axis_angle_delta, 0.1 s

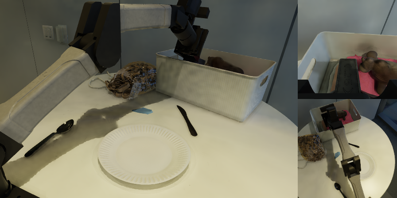R 648 -210 151, 86 -14 -48, -17 -99 -2, 46. Camera -132 -358 342, 84 34 -43, 39 -92 4

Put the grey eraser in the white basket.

position: -0.1 -0.2 -1.2; rotation: -0.35 0.78 -0.53 1.9; gripper: 3.8
